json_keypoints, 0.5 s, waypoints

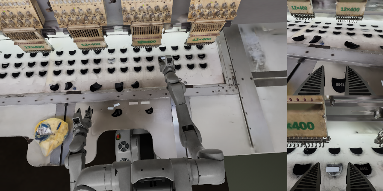R 758 -171 51, 85 0 -53, 0 -100 0, 69. L 396 392 53, 81 11 -57, 14 -99 1, 56. Camera 32 26 1214, 35 -2 -94, -6 -100 0
{"right": {"points": [656.5, -170.7, 114.3, 758.4, -127.0, 50.5, 758.0, -215.6, 50.7]}, "left": {"points": [298.7, 378.1, 122.0, 401.7, 354.0, 53.7, 390.8, 429.1, 53.0]}}

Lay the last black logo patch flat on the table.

{"right": {"points": [674.3, -261.7, 109.2, 770.3, -212.5, 40.3, 774.7, -301.7, 40.5]}, "left": {"points": [298.9, 378.0, 122.0, 401.9, 353.4, 53.8, 390.9, 429.4, 53.0]}}
